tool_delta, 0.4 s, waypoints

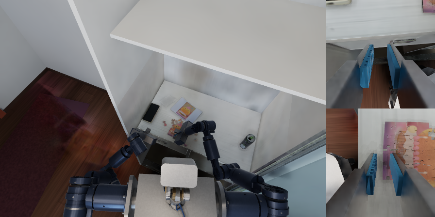R 76 1300 543, -43 89 16, 43 4 90, 16. L -104 1256 534, 23 88 42, 88 -1 -48, 17. Camera 1326, -1 86 51, 100 1 0

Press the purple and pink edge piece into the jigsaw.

R498497501502500499499 L500500500500500500499
